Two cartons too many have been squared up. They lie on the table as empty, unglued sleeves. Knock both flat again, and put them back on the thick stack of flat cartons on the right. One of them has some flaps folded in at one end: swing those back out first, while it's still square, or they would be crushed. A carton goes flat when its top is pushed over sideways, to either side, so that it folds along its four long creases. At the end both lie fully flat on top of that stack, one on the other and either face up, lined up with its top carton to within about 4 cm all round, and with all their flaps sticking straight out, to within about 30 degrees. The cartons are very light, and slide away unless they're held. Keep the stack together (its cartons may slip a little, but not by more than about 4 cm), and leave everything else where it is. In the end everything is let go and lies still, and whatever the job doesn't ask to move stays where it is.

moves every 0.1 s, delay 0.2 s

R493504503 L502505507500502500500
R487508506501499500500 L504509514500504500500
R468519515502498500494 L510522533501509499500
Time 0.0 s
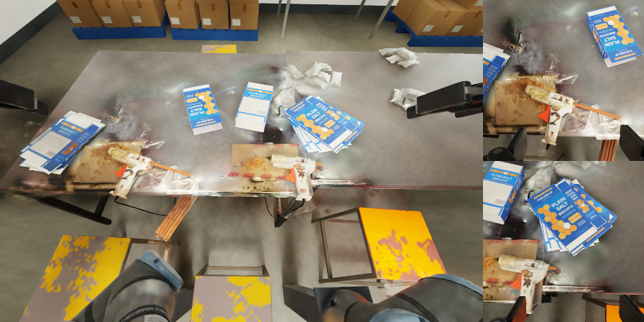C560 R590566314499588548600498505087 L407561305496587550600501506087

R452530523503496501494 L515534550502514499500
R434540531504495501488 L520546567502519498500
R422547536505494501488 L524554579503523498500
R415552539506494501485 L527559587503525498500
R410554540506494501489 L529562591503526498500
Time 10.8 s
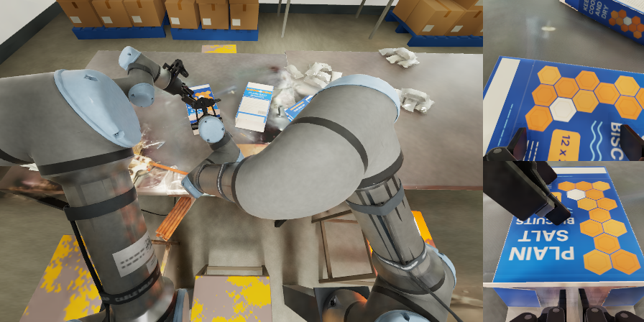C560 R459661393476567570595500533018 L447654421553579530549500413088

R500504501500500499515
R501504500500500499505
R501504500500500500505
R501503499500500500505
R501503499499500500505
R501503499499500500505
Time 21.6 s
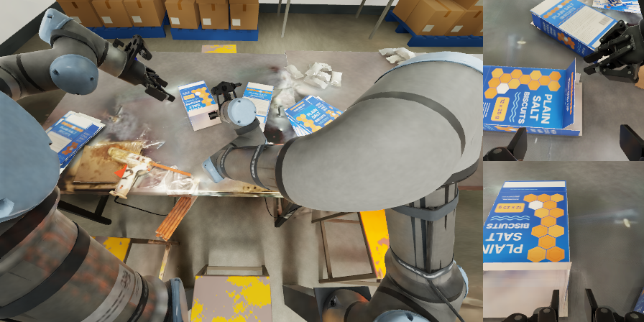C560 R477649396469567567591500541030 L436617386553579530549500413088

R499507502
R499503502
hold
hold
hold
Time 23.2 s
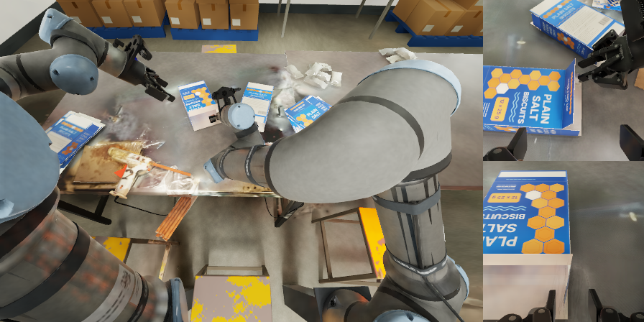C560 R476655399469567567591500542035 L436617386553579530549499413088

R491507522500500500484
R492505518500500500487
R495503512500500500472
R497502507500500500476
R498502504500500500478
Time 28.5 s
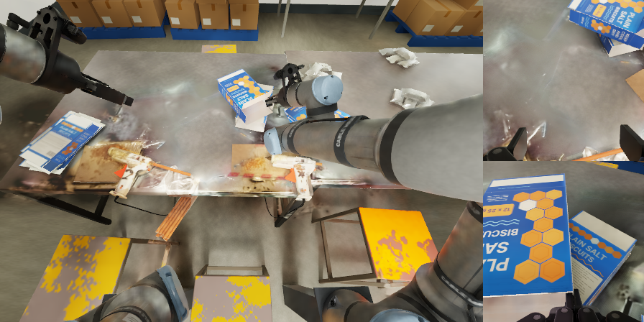C560 R532635402462567563586500551003 L419586342525584549590499456088

R615500483500493500497 L470446417496468502500
R615500483500494500497 L473450423497470502500
R615500483500494500497 L475453430497473502500
R615500483500494500497 L481464444498478502500
R615499484500494500497 L486472457498484502500
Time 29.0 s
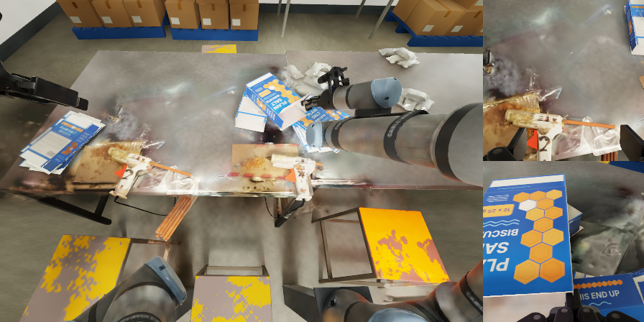C560 R566635398458567561582500557003 L410569318506586551599500488088

R614500484500494500497 L492483472499489501500
R614501483500494500497 L495490484499494501500
R602505485500495500497 L498495491500497500500
R591507486500495500497 L499497496
R565518490500497500497 L500499498
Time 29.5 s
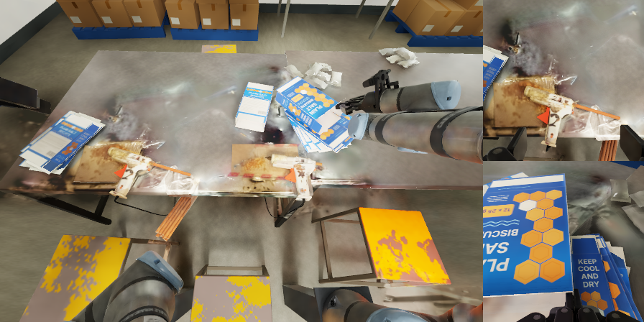C560 R600635394454567558578499562003 L407562306497587550600501504088

R543527493
R524529495502499497497
R511527496505499494497
R502520496513499484497
R497515493519500476497
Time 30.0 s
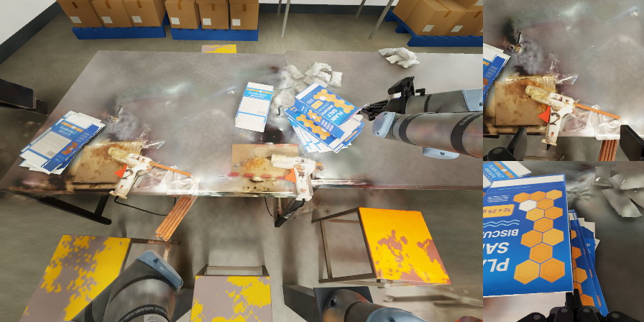C560 R619639392453567557576498565003 L406561305496587550600501505088

R493511492525500469497
R491508491529500464497
R491505491531500463497
R492505491531500462497
R493506492526500469497
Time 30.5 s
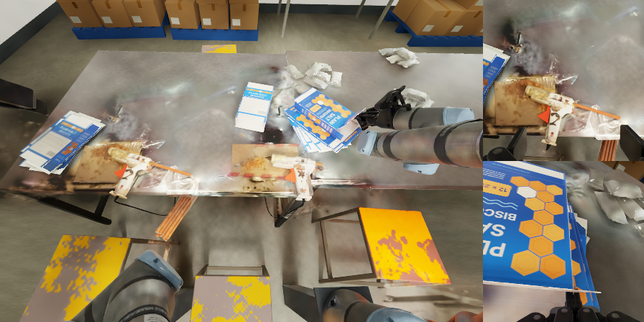C560 R619644391469563571571466562003 L406561305496587550600501505088

R494506493520500474497
R496504495513500483497
R498504496508500490497
R499503497504500495497
R499503498502500497497
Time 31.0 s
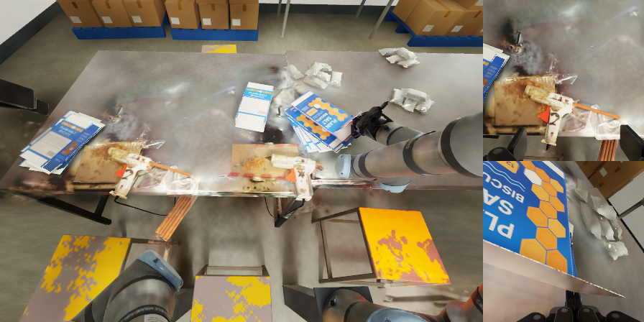C560 R617645389486549586556432548003 L407561305496587550600501505088

R499503499
R500503499
R500503499
R500503499
hold
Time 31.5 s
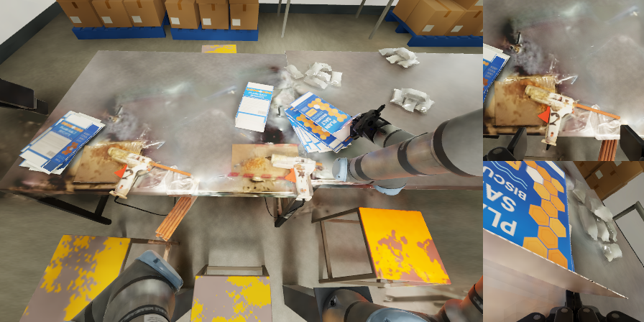C560 R617645389488547587553429546003 L406561305496587550600501505088

hold
hold
hold
hold
R500499500500500501514
R500499500500500501510
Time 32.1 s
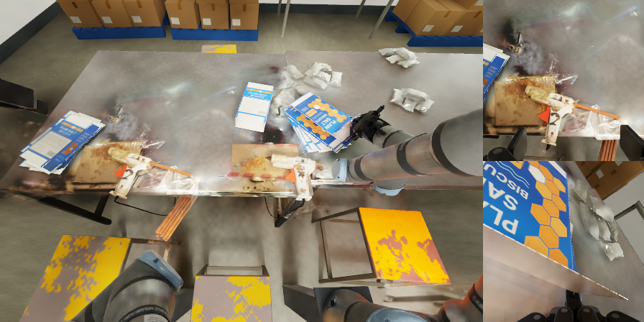C560 R616646388488548587553429546003 L406561305496587550600501505088

R500499500500500501510
R500499500500500500510
R501499501500500500507
hold
R501498501
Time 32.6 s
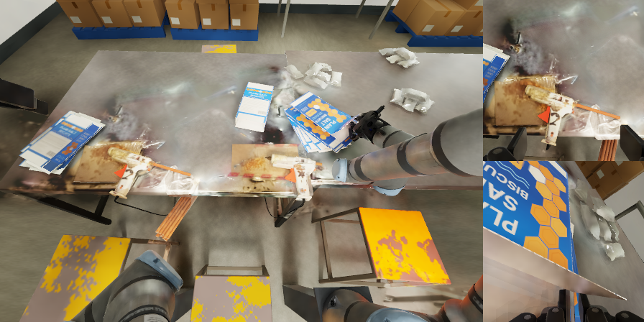C560 R616646388488548587553429547014 L406561305496587550600501505088

R500498501
hold
hold
hold
hold
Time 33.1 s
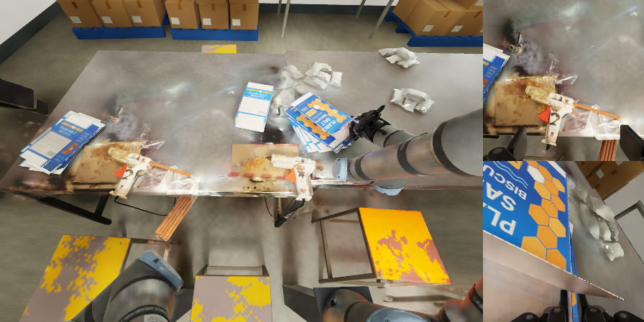C560 R617646388488548587553429546013 L406561305496587550600501505088

hold
R503499493
R505498486500500501500
R507490471
R508481457
R506464458492501510492
R503449463485501518492
R494444478476501529486
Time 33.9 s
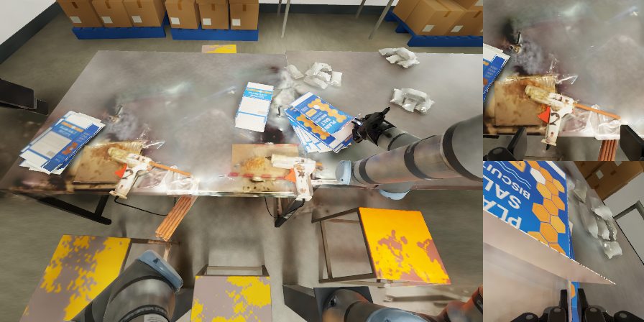C560 R618643383487548587554430546013 L406561305496587550600501505088

R485443492470500536486
R467456509466500542490
R452470523464500545495
R452492523469501538500
R456510519475501531500
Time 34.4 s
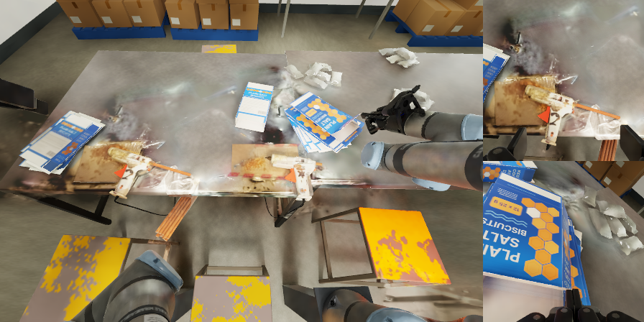C560 R615629378471562573570461560002 L406561305496587550600501505088

R474522504483501521500
R491529490489500513500
R506532480494500507500
R516533474497500503500
R516531476
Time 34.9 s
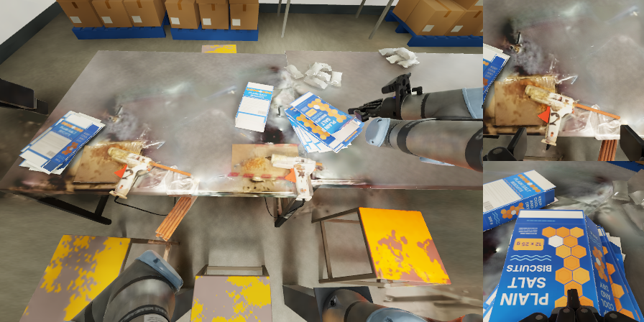C560 R604630382453567558576498565000 L406561305496587550600501505088

R514528480
R509520486
R506514491
R503509495
R502506497
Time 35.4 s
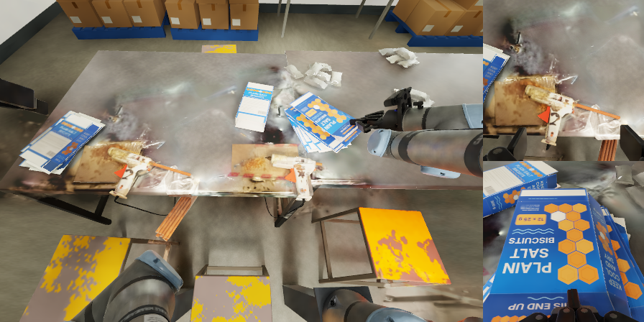C560 R608638376452567556576500565000 L406561305496587550600501505088

R501504498
R501503498
R500502499
hold
hold
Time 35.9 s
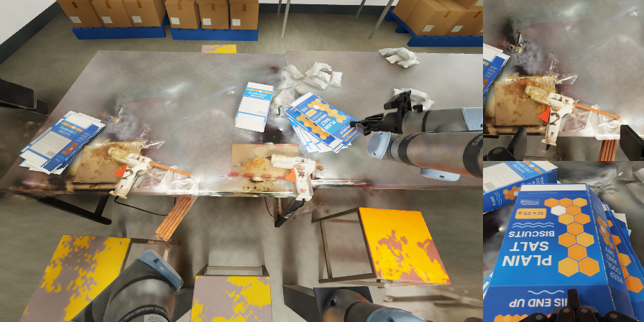C560 R609640375452567556576500565000 L406561305496587550600501505088

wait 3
R496496506
R491492511
R479492526
R468492539
R463498544
R461504545
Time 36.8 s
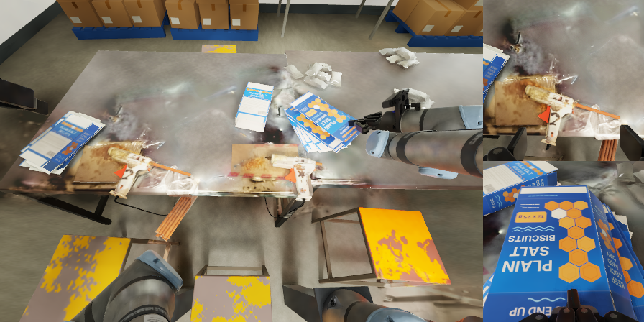C560 R607639377451567556576501565000 L406561305496587550600501505088

R466515533
R470525521
R478528510
R484529503
R489524499
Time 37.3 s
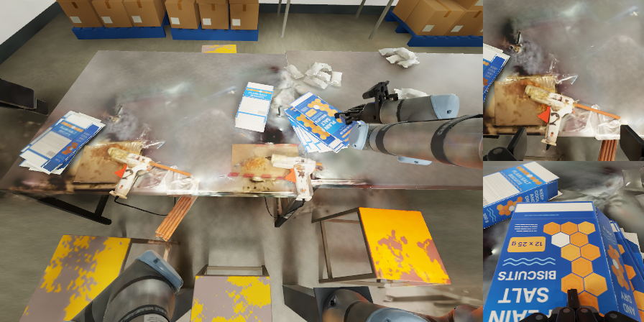C560 R596641388452567556576501565000 L406561305496587550600501505088

R493520498
R496513499
R498509499
R499505500
R499503500
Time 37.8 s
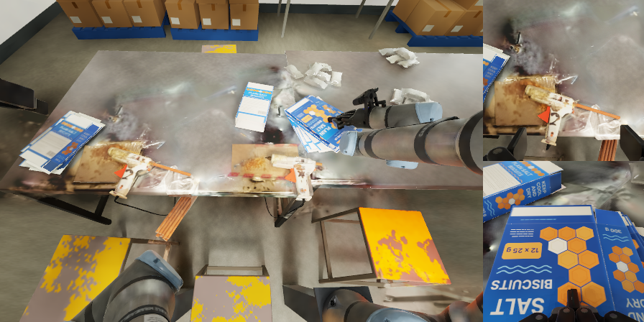C560 R593648388452567556576501565000 L406561305496587550600501505088

hold
R500502500
R500503500
R500503500
R500503500
R500500500
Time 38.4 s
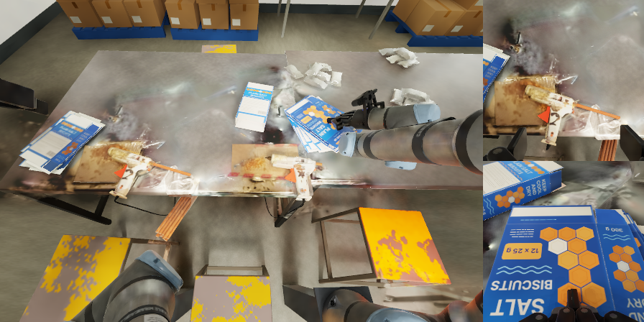C560 R593649388452567556576500565000 L406561305496587550600501505088

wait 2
R500498500
R501497500
R501496500
R501495501
R501494502
R501494502
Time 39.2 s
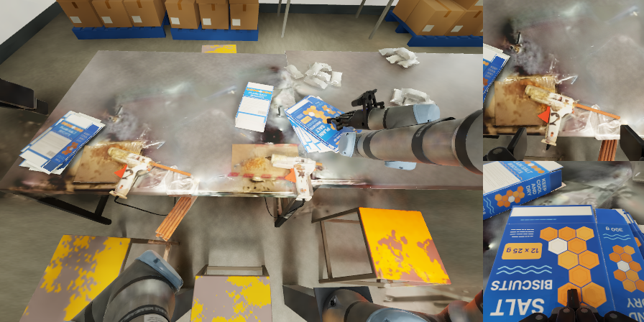C560 R593649388452567556576501565000 L406561305496587550600501505088

R501495502
R501495502
R501496501
R501496501
R501497501
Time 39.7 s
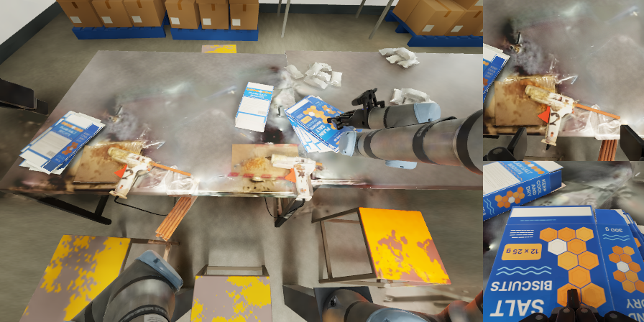C560 R593649388451567556576501565000 L406561305496587550600501505088

hold
hold
hold
hold
hold
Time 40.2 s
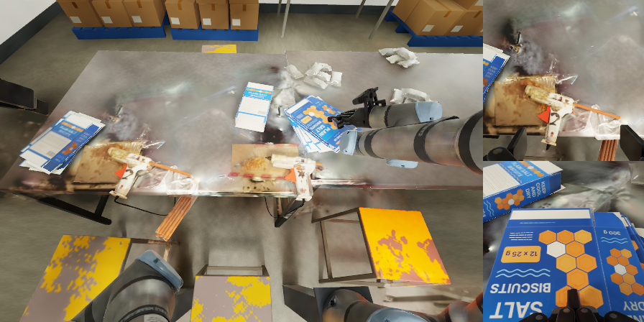C560 R593648389452567556576500565000 L406561305496587550600501505088

R499494499
R499487499
R490476498500504500500
R481466497500508500500
R457473494500519500514
R435481490500529500509
R417491488501537500515
R406496486501542500515
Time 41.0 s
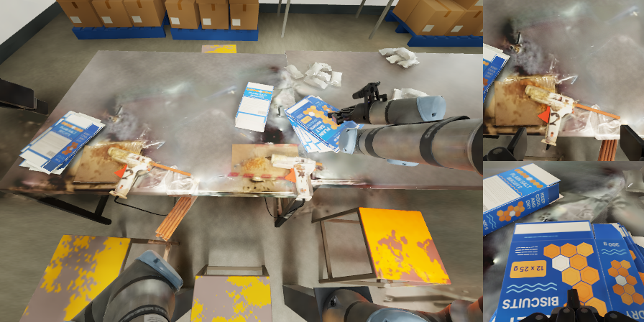C560 R589641388456567559580500559000 L406561305496587550600501505088

R401499484502545501517
R399500483502546501510
R399501482502546501518
R398501482503546500514
R405512482502539500513
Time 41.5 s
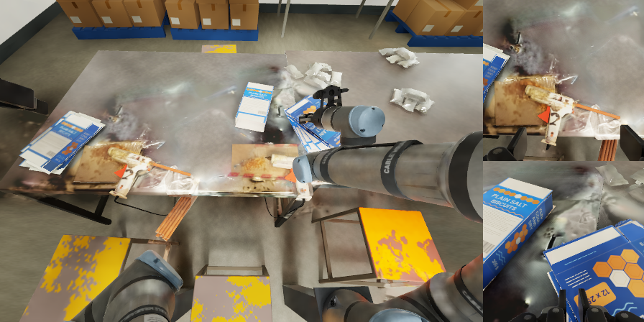C560 R561640384485568572598500520016 L406561305496587550600501505088

R411521483503532499509
R425529487503521500506
R438538489502513499500
R455535492501507500500
R467530494501503500500
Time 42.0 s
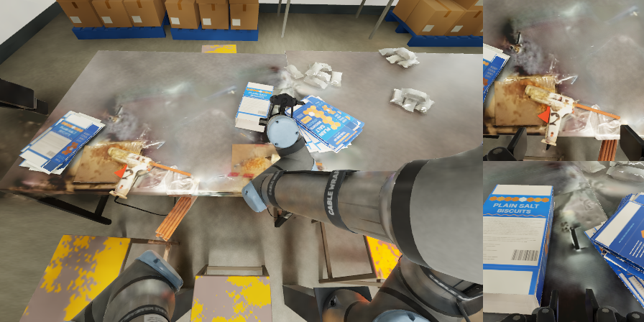C560 R534645379513567573598500482030 L406561305496587550600501505088

R480521496
R488513498
R493507499
R496504499
R498503500
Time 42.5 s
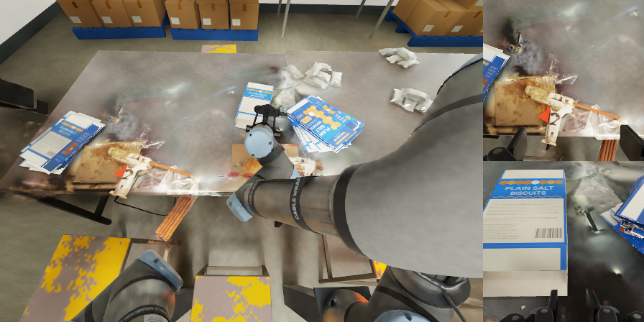C560 R525652377516566573598500478031 L406561305496587550600501505088

R499502500
hold
hold
hold
hold
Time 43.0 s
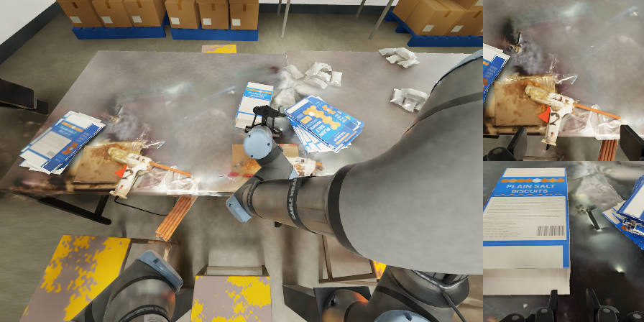C560 R524653377516566573598500478031 L406561305496587550600501505088

hold
R500504503
R501509506
R503518512499500499500
R505526518
R507524524
R508521528
R507515527
R507510524
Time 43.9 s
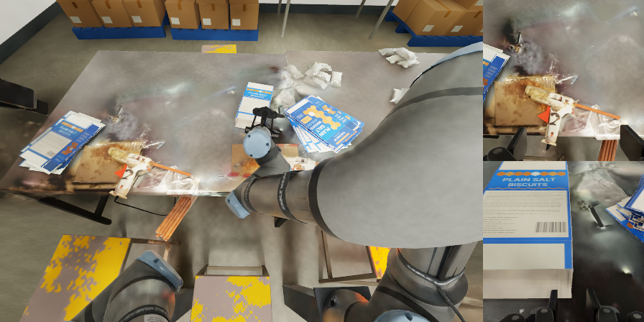C560 R525658381517566573598500478031 L406561305496587550600501505088

R505498517
R503487511
R502473506
R502462503
R501460502
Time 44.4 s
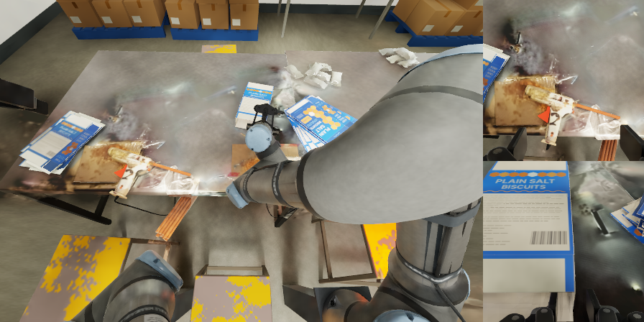C560 R526660387517567573598499478031 L406561305496587550600501505088

R501463502
R501474501
R501483501
R501490500
R501494500
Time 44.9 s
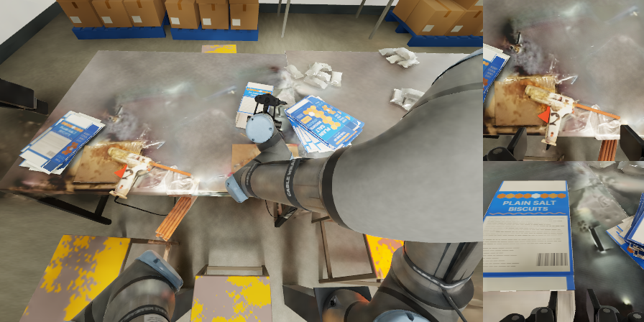C560 R526650388517567573598499478031 L406561305496587550600501505088

R501496500
R501498500
hold
hold
hold
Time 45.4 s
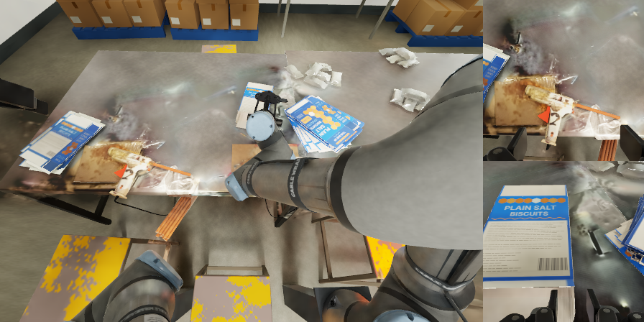C560 R526648388517567573598499478031 L406561305496587550600501505088

hold
R501508502
R502516505499500501500
R504526509
R506535513499499501500
R506532517499499501494
R507526521500499500494
R506518520500499500486
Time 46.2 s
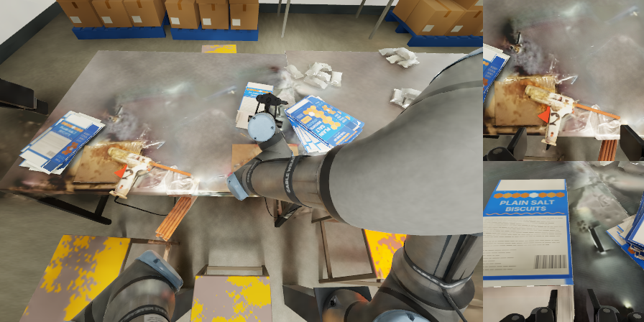C560 R527653390516567572598500478031 L406561305496587550600501505088

R505511519500500500486
R503507513500500500471
R502504509500500500475
R501503505500500500478
R500502502500500500482
